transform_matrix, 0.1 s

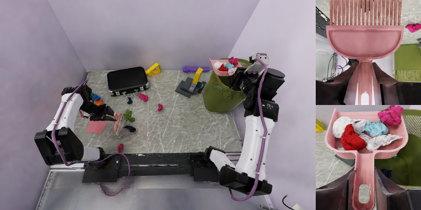R 312 -364 391, 97 1 -24, 1 -100 0, 26. L 203 227 181, -4 -50 -87, 99 -15 3, 22. Camera -122 7 858, 52 -3 -86, -2 -100 2
right matrix: 0.243 0.006 0.970 0.312 0.002 -1.000 0.006 -0.364 0.970 0.001 -0.243 0.391; gripper: 0.026
left matrix: 0.143 0.989 -0.045 0.203 0.856 -0.146 -0.496 0.227 -0.497 0.033 -0.867 0.181; gripper: 0.022

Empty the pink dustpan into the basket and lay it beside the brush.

right matrix: 0.167 -0.065 0.984 0.323 0.032 -0.997 -0.071 -0.395 0.986 0.044 -0.164 0.416; gripper: 0.000
left matrix: 0.133 0.989 -0.068 0.194 0.856 -0.149 -0.495 0.226 -0.500 0.008 -0.866 0.177; gripper: 0.000
